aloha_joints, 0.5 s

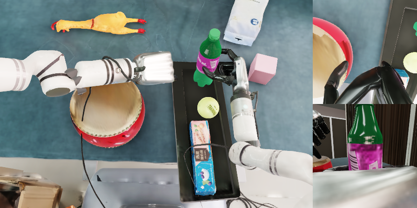R joints 31 -111 24 -67 -60 66 32, 502 -171 145, 51 83 21, 85 -53 0, 59, tips -19 86 128, -31 137 143, -31 76 88, -43 82 70, -59 83 58. L joints -71 -76 -17 -86 101 18 19, 430 -7 159, 1 1 -100, 13 -99 -1, 60, tips 28 85 126, 48 135 141, 41 79 87, 54 83 72, 65 79 56. Camera -2 -6 863, 45 -1 -89, -1 -100 0
[-1.244, -1.321, -0.304, -1.506, 1.768, 0.307, 0.340, 0.57, 0.028, 0.085, 0.126, 0.048, 0.135, 0.141, 0.041, 0.079, 0.087, 0.054, 0.083, 0.072, 0.065, 0.079, 0.056, 0.539, -1.933, 0.420, -1.173, -1.055, 1.148, 0.561, 0.57, -0.019, 0.086, 0.128, -0.031, 0.137, 0.143, -0.031, 0.076, 0.088, -0.043, 0.082, 0.070, -0.059, 0.083, 0.058]

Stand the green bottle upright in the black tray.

[-1.244, -1.321, -0.304, -1.506, 1.768, 0.307, 0.340, 0.55, 0.028, 0.085, 0.126, 0.048, 0.135, 0.141, 0.041, 0.079, 0.087, 0.054, 0.083, 0.072, 0.065, 0.079, 0.056, 0.554, -1.997, 0.399, -1.034, -1.098, 1.132, 0.652, 0.84, -0.020, 0.084, 0.130, -0.031, 0.139, 0.143, -0.031, 0.076, 0.088, -0.043, 0.082, 0.070, -0.059, 0.083, 0.058]
